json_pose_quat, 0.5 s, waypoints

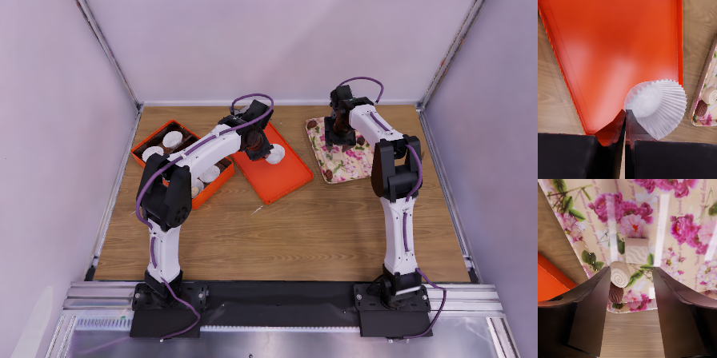R 488 -199 64, 35 0 -94, 1 -100 0, 45. L 413 49 130, 52 -11 -85, 34 -89 32, 2. Camera -192 11 952, 53 2 -85, 1 -100 -2
{"right": {"position": [0.488, -0.199, 0.064], "rotation": [0.001, -0.984, -0.007, -0.176], "gripper": 0.045}, "left": {"position": [0.413, 0.049, 0.130], "rotation": [0.112, 0.938, 0.211, 0.250], "gripper": 0.002}}

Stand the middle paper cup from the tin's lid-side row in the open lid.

{"right": {"position": [0.489, -0.199, 0.064]}, "left": {"position": [0.406, -0.016, 0.089], "rotation": [0.101, 0.925, 0.251, 0.266], "gripper": 0.001}}
